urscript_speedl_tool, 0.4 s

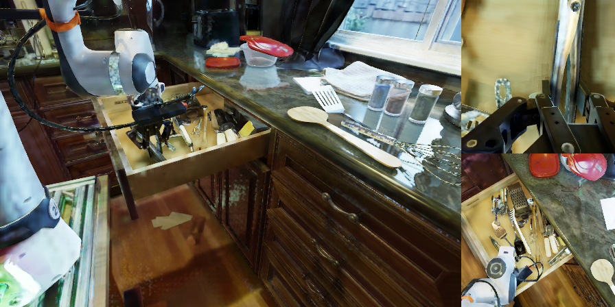R -239 428 658, 0 100 0, -79 0 -61, 27. Camera 293, 0 55 83, 100 0 0

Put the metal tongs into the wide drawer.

speedl(in_tool([-0.001, 0.000, 0.004, -0.01, 0.00, 0.00]), a=5)
rq_move(51)
